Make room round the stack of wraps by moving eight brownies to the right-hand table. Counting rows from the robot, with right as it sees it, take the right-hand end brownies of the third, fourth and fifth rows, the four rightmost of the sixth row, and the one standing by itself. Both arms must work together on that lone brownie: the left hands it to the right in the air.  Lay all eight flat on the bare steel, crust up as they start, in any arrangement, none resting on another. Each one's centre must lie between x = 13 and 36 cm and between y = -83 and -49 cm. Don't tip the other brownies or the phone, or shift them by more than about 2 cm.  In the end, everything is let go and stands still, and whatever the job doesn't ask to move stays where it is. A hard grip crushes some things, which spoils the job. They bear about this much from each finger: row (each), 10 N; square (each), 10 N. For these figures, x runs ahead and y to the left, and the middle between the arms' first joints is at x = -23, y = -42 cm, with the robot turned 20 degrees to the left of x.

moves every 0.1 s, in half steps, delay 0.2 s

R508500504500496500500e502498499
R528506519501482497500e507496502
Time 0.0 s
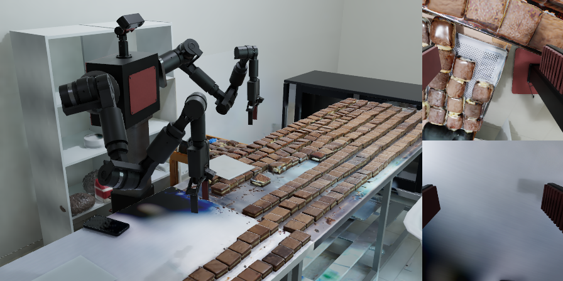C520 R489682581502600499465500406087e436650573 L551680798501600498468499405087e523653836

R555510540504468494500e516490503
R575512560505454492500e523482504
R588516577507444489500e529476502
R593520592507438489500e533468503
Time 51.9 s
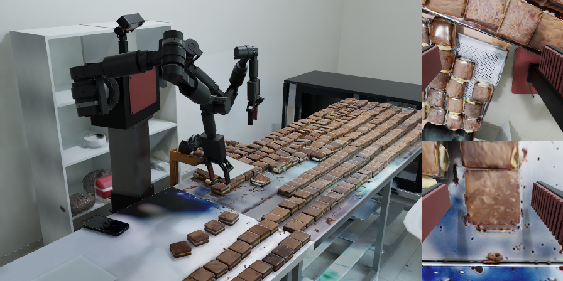C520 R508702673516597520578500438073e469567595 L551680798501600498468499405087e523653836

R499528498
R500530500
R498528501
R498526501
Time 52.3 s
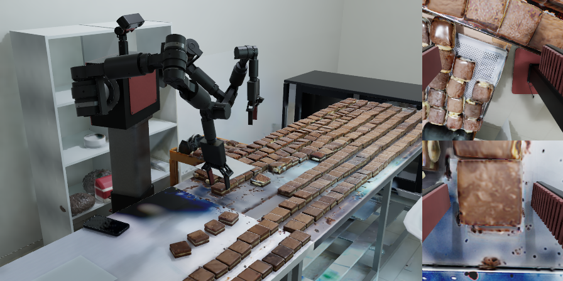C520 R508707672516597520579500439073e470569594 L551680798501600498468499405087e523653836

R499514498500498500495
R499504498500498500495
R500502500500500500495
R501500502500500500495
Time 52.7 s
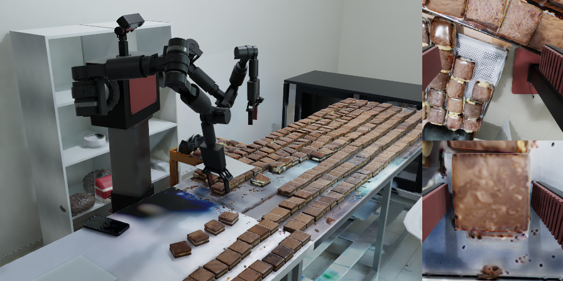C520 R507711672516597520579500439071e471572595 L551680798501600498468499405087e523653836

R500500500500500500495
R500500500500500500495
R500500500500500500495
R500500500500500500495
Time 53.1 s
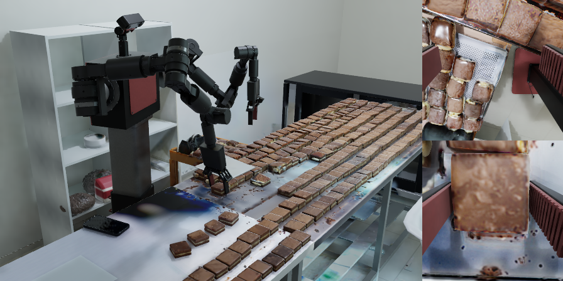C520 R507711672516597521579500439063e471572595 L551680798501600498468499405087e523653836

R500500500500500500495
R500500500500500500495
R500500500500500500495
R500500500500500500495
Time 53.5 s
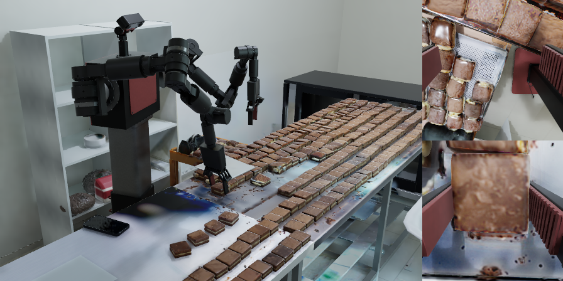C520 R507711672516597521579500439057e471572595 L551680798501600498468499405087e523653836

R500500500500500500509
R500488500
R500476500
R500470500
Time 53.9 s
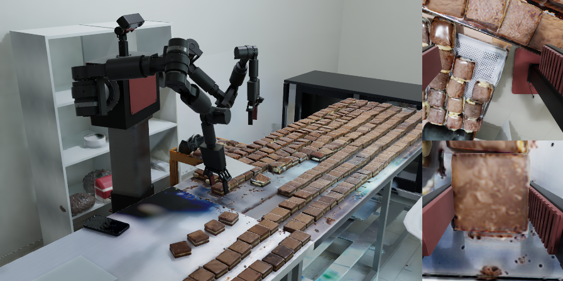C520 R507711672516597520579500439056e470572595 L551680798501600498468499405087e523653836

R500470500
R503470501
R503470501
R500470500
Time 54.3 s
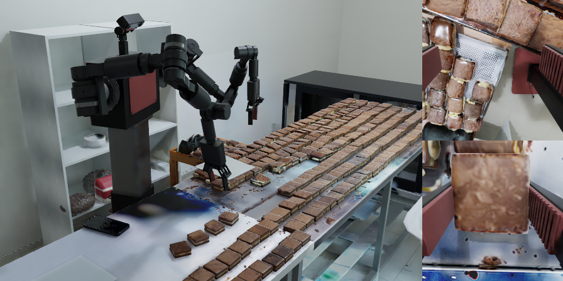C520 R507706672516597520579500439056e469569594 L551680798501600498468499405087e523653836

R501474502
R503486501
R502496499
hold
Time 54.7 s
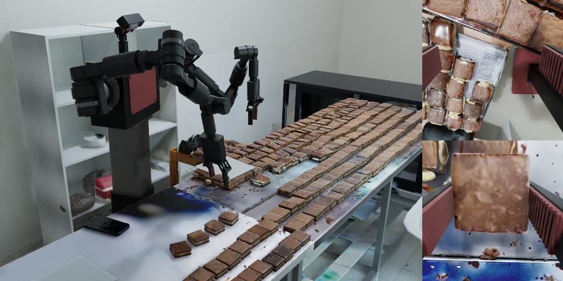C520 R507701672516597520579500439056e468566593 L551680798501600498468499405087e523653836

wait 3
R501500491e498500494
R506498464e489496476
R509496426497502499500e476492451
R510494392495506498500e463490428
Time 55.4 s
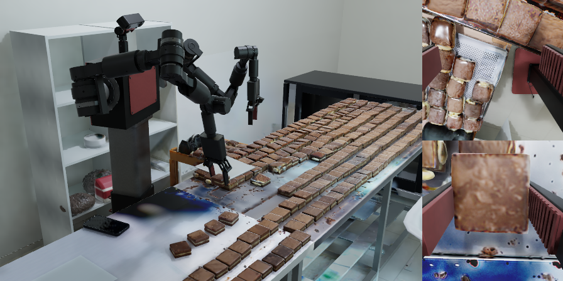C520 R508700671516597521580500440056e467565591 L551680798501600498468499405087e523653836

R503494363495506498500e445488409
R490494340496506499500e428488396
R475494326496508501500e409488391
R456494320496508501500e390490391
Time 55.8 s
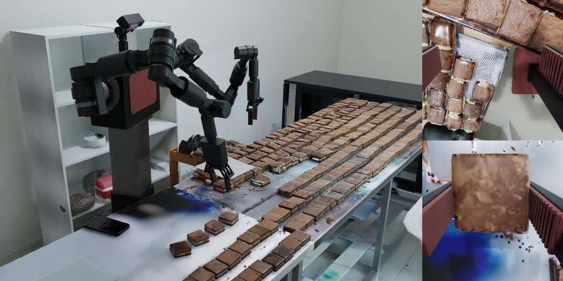C520 R509699643518597517579496439056e455563574 L551680798501600498468499405087e523653836

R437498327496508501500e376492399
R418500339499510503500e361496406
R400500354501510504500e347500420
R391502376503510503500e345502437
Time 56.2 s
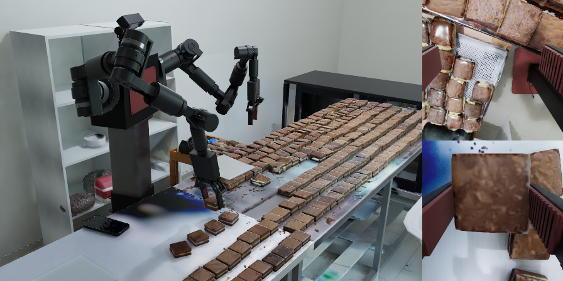C520 R499698612518597514577495437056e435561555 L551680798501600498468499405087e523653836

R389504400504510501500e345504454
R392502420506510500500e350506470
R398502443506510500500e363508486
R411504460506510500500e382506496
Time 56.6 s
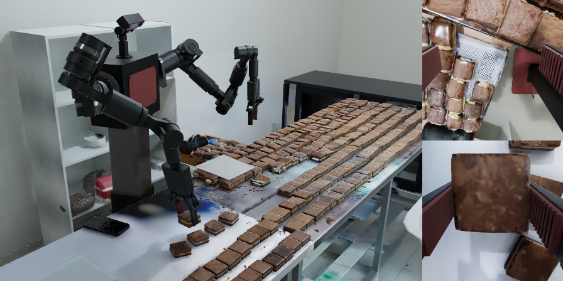C520 R476699587517597515575497434056e405562543 L551680798501600498468499405087e523653836

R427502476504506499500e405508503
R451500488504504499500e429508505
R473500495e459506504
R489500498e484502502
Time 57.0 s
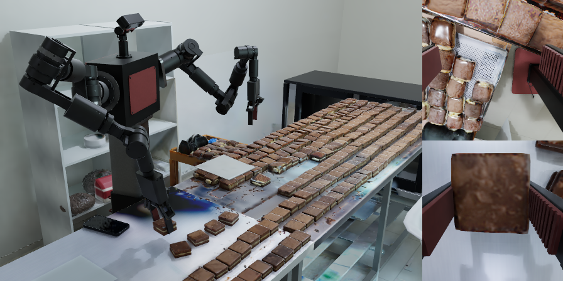C520 R458700580517597518572500431056e383563542 L551680798501600498468499405087e523653836

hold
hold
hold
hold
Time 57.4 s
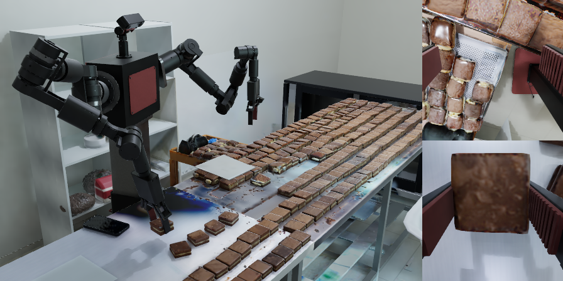C520 R456700580518597518571500430056e379564542 L551680798501600498468499405087e523653836

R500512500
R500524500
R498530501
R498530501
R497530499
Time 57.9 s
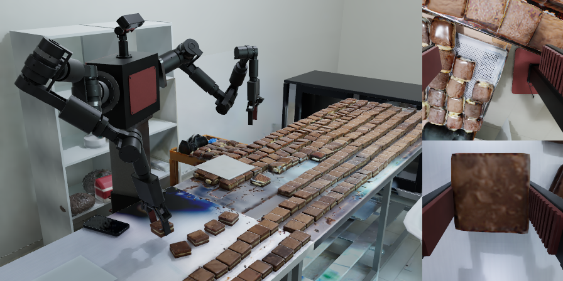C520 R457703580519597518571500430056e382563542 L551680798501600498468499405087e523653836

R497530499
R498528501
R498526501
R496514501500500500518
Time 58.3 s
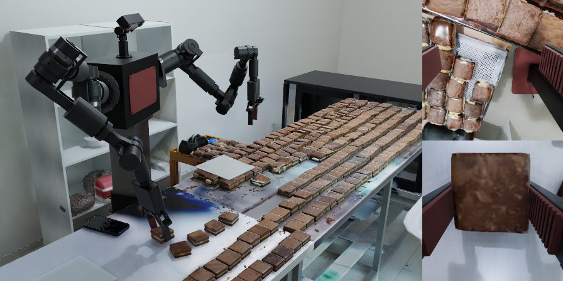C520 R457709580519597518571500430056e389562542 L551680798501600498468499405087e523653836

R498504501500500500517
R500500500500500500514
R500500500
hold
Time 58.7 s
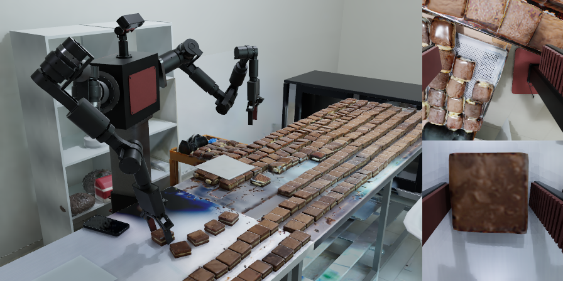C520 R457711580519596519571500430072e392561542 L551680798501600498468499405087e523653836

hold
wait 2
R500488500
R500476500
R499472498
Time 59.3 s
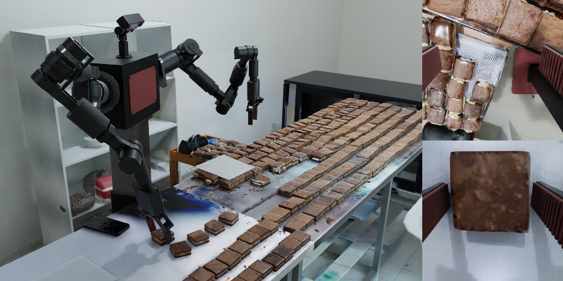C520 R456710580518597518571500430073e391561542 L551680798501600498468499405087e523653836

R503470501
R504470501
R504470499
R502470499
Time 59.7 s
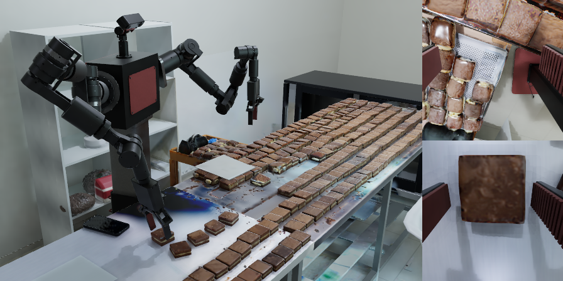C520 R456705580518597518571500430073e384563542 L551680798501600498468499405087e523653836

R502480499
R502492499
hold
hold
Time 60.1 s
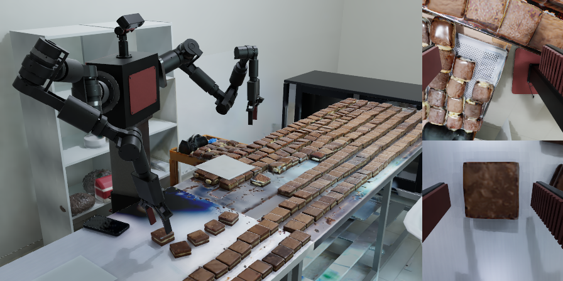C520 R456700580518597519571500430073e379564542 L551680798501600498468499405087e523653836

hold
L501500497e500500500
L502502493498506501500e501500497
L503504486499512503500e502500495
L506506476497514503500e505498490
L509506467495520504500e506498487
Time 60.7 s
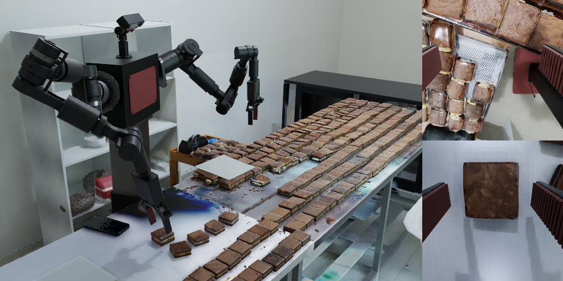C520 R456700580518597519571500430073e378564542 L551680797501600498465498406087e523653836

L509508461493524505500e507496485
L511510455493528505500e508496482
L512512451494530507500e511494479
L512512445492534507500e513492478
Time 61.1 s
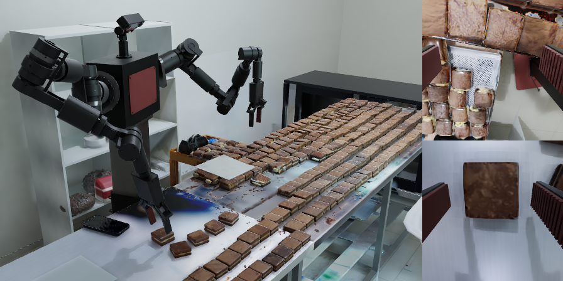C520 R456700580518597519571500430073e378564542 L554681791498600494451494413087e524652834

L514512439489536506500e511492477
L515514437487538505500e510494475
L515514435487540505500e511492472
L514514433486540503500e513490472
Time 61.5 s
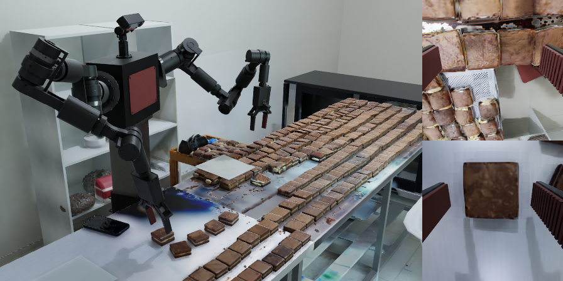C520 R456700580518597519571500430073e378564542 L556684779492599489429486431087e527650829

L515514431486542503500e512490470
L515514431484542502500e514488469
L515514431484540502500e512488470
L517514430483542500500e514486467
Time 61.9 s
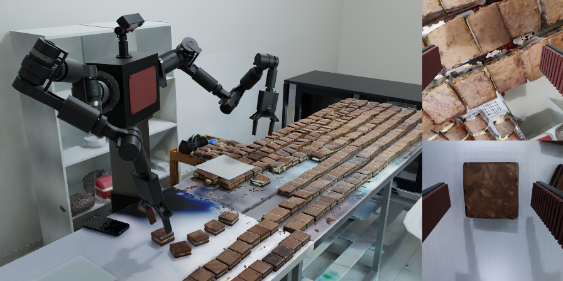C520 R456700580518597519571500430073e378564542 L560687765485597482411479459087e529649823

L517514430482542498500e514484467
L516514434484538497500e512484470
L516512434484538497500e512482470
L516512439483538495500e511484471
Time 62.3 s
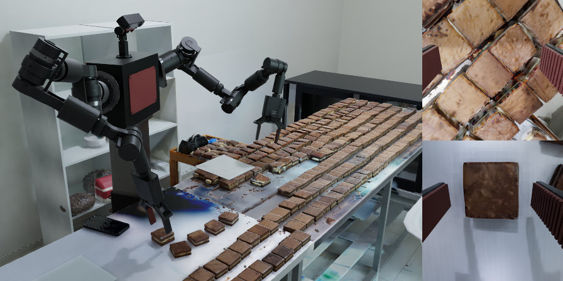C520 R456700580518597519571500430073e378564542 L563690751480595476403477493087e532646817

L515512441483536494500e509486471
L514512446483532495500e507486474
L515512448485530495500e507484474
L514510452485528493500e508484476
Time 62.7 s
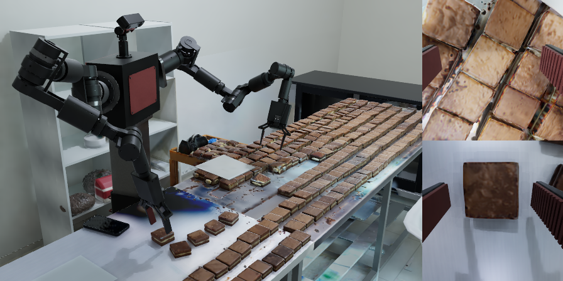C520 R456700580518597519571500430073e378564542 L567693738476592471405483524087e534643811

L515510458486526492500e507486478
L514510463489522493500e505486479
L513508465489520493500e506486481
L511506471490518495500e505488483
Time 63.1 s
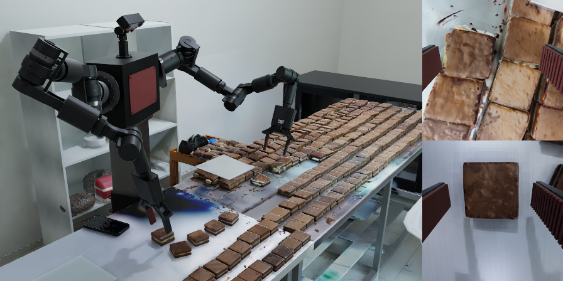C520 R456700580518597519571500430073e378564542 L570695729474591466411492546087e535640806

L509506478492514496500e503490486
L508504482494512496500e502492489
L506504487496508495500e502494493
L503502490e501498497
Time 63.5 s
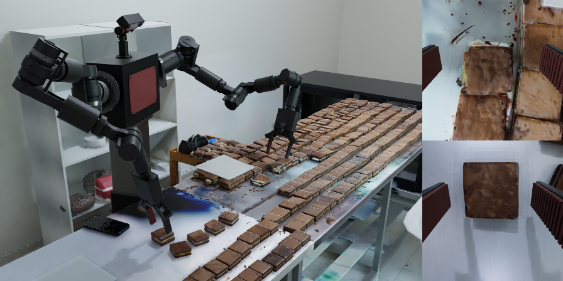C520 R456700580518597519571500430073e378564542 L572696723473589464418498557087e536637803

Le501498497
hold
hold
hold
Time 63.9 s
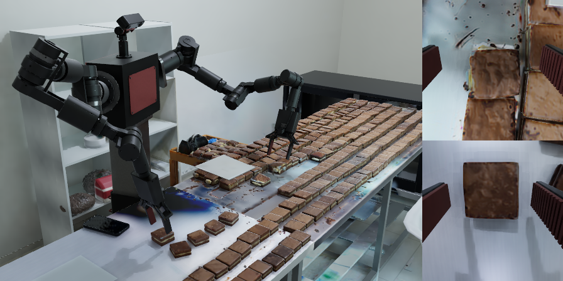C520 R456700580518597519571500430073e378564542 L573697722474589463419500559087e536637803

hold
L503512501500502500500
L503524503
L503528503
L506528504500502500500
L506530504
L503528501
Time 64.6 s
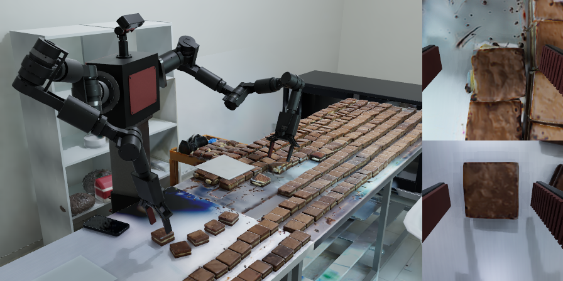C520 R456700580518597519571500430073e378564542 L573700721473589463420501561087e536637802

L500528500
L500528500
L498516501
L498504501
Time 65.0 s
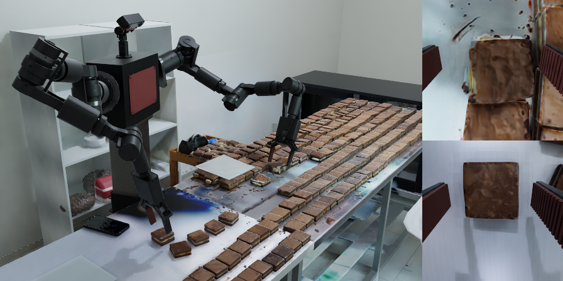C520 R456700580518597519571500430073e378564542 L574706721473589463421501561087e535638802

L509502495
L517504487
L509508495500500500495
L497512503500500500495
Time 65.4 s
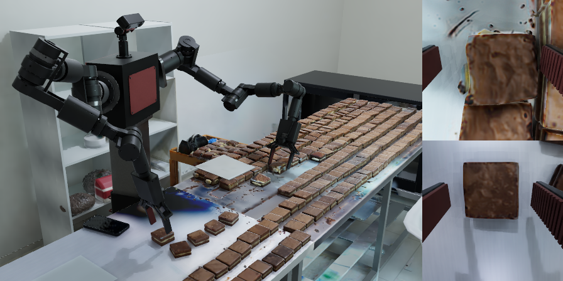C520 R456700580518597519571500430073e378564542 L575708721473589463421501561087e535638801

L495508504500500500495
L498504501500500500495
L500500500500500500495
L500500500500500500495
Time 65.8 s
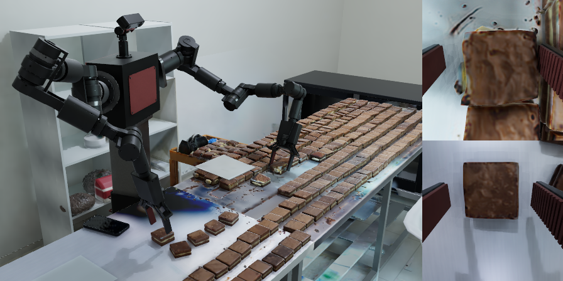C520 R456700580518597519571500430073e378564542 L575710721473589463421501561081e535638801

L500500500500500500495
L500500500500500500495
L500502500501500502495
L500500500500500500495
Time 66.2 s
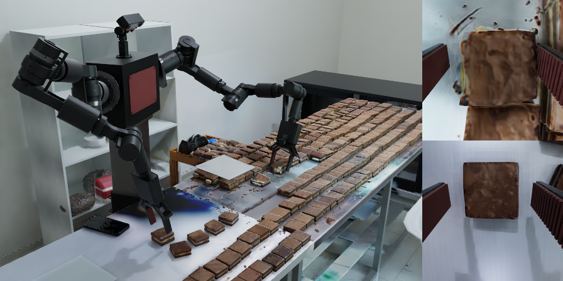C520 R456700580518597519571500430073e378564542 L575710721473589463421501561075e535638800

L500500500500500500495
L500500500500500500495
L500500500500500500495
L500500500500500500495
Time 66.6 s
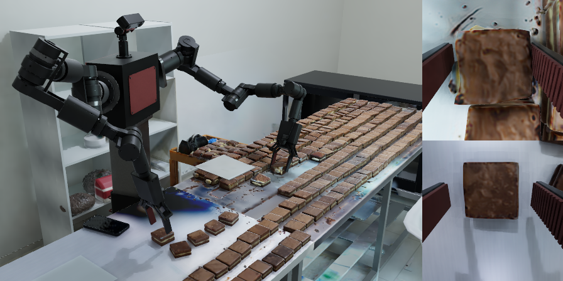C520 R456700580518597519571500430073e378564542 L575710721473589464421501561067e535638800

L500500500500500500495
L500500500500500500495
L500500500500500500495
L500500500500500500495
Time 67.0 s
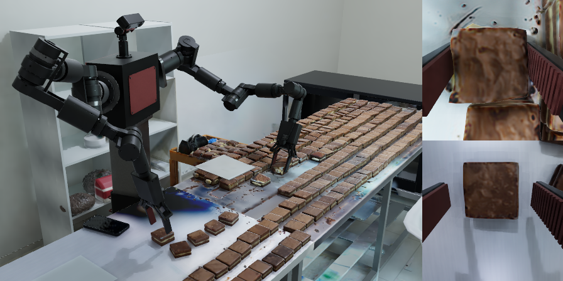C520 R456700580518597519571500430073e378564542 L575710721472589464421501561060e535638800

L500500500500500500495
L500500500500500500495
L500500500500500500495
L500500500500500500509
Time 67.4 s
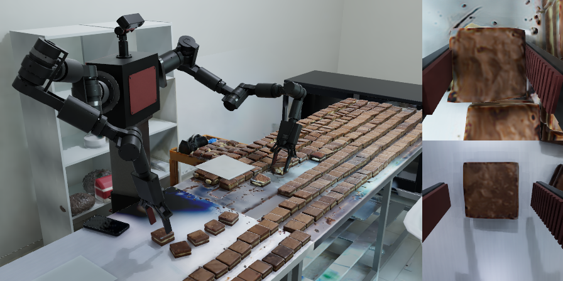C520 R456700580518597519571500430073e378564542 L575710721473589464421501561057e535638800

hold
hold
hold
hold
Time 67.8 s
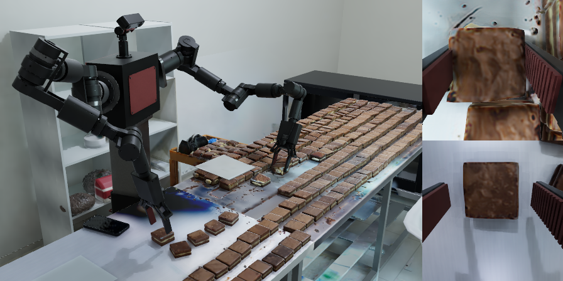C520 R456700580518597519571500430073e378564542 L575710721473589464421501561057e535637800

L500488500
L500476500
L500472500
L502470499
L502474499
L500474500
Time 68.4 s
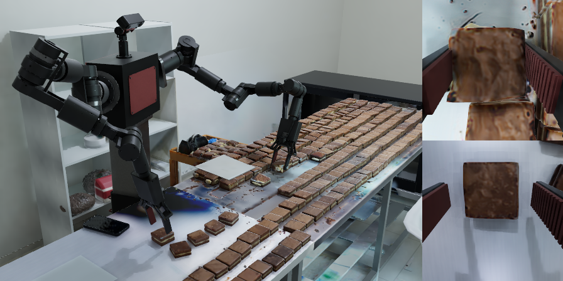C520 R456700580518597519571500430073e378564542 L575706721473589464421500561057e536637800

L500472500
L500470500
L500470500
L502474499
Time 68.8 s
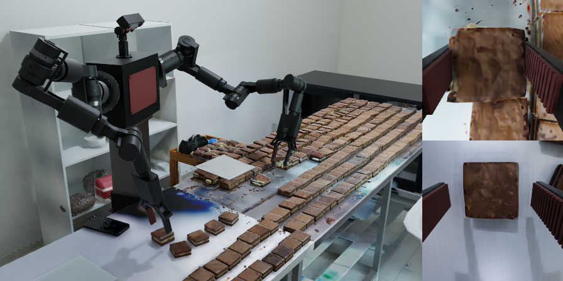C520 R456700580518597519571500430073e378564542 L575701721473589464421500561057e537635800

L502486499
L500496500
hold
hold
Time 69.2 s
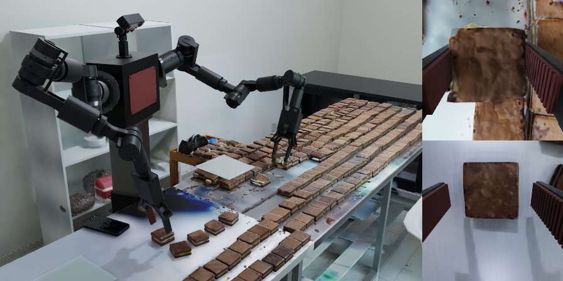C520 R456700580518597519571500430073e378564542 L575697721473589464421501561057e538634800

hold
L493500488e500498494
L478498453e496496476
L452496405e490492455
L424496362500500500500e484488433
L394494332501498497500e476484417
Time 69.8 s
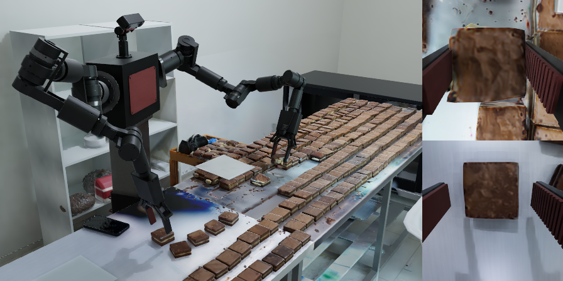C520 R456700580518597519571500430073e378564542 L571696712473589464420500560057e536633795

L363492318e466480408
L334490314497502499500e457474401
L310490318e448472400
L299494339499502498500e440468400
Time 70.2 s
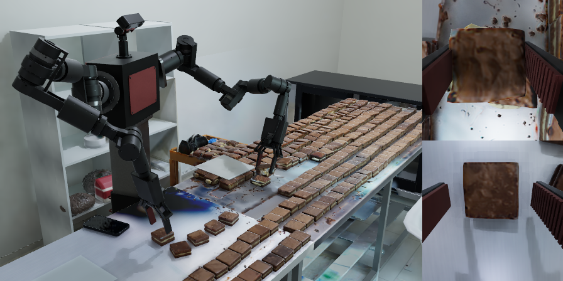C520 R456700580518597519571500430073e378564542 L549695680474589463418500557057e531629780

L294498362e435468409
L297504387499502498500e434470418
L315506414e437474433
L346510441499502498500e445478448
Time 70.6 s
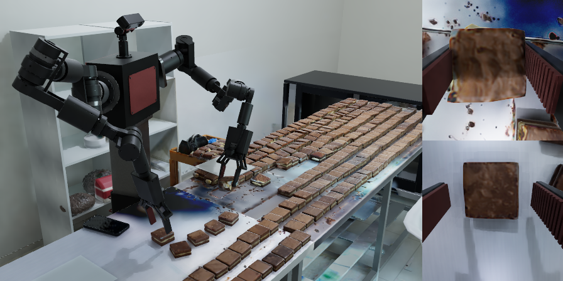C520 R456700580518597519571500430073e378564542 L503694645475589462417500556057e518623760

L384510462e459484464
L431506480500502500500e475492479
L474502493e491498493
L495500498
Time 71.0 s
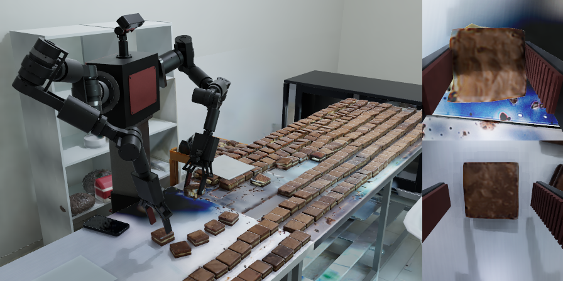C520 R456700580518597519571500430073e378564542 L478696637474589463418500557057e509619751

hold
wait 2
L500512500
L500524500
L500530500
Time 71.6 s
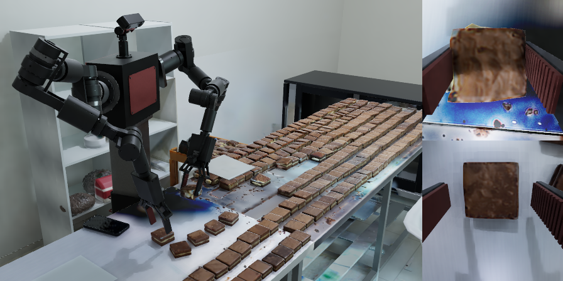C520 R456700580518597519571500430073e378564542 L477696636474589463418500557057e508619750

L500530500
L498522501e507492502
L498522501e509490501
L503528503
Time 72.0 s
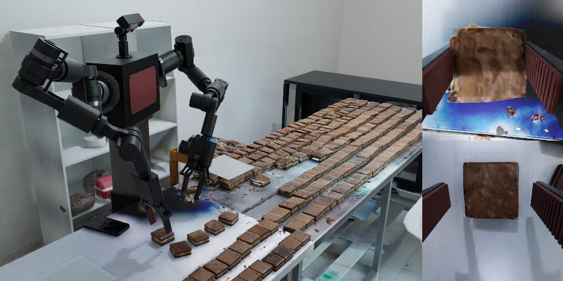C520 R456700580518597519571500430073e378564542 L476703636474589463417499556057e507620750

L502528499
L500526500
L498522501
L500510500500500500517e504492501
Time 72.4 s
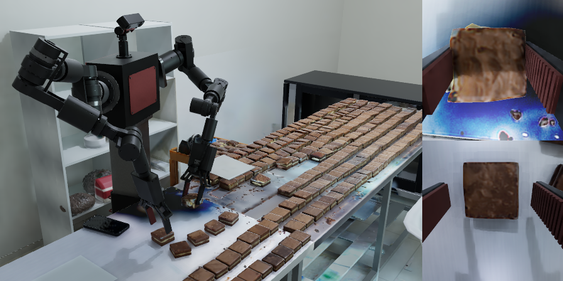C520 R456700580518597519571500430073e378564542 L478706635475589462417500556057e507620750

L500504500500500500517e509488501
L503500501500500500513
hold
hold
